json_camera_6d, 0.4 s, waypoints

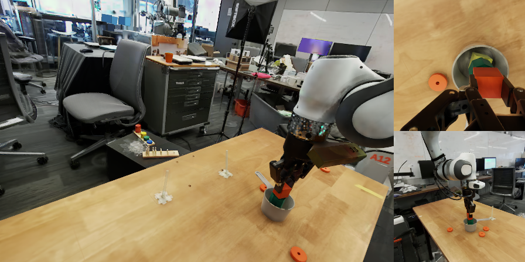R 241 156 553, -12 89 44, -93 5 -36, 33. Camera 456, 13 -89 -44
{"arm": {"position": [0.241, 0.156, 0.553], "rotation": [0.340, 0.455, -0.823, -0.933, 0.053, -0.357], "gripper": 0.033}}

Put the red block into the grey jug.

{"arm": {"position": [0.241, 0.156, 0.555], "rotation": [0.339, 0.456, -0.823, -0.933, 0.052, -0.355], "gripper": 0.007}}
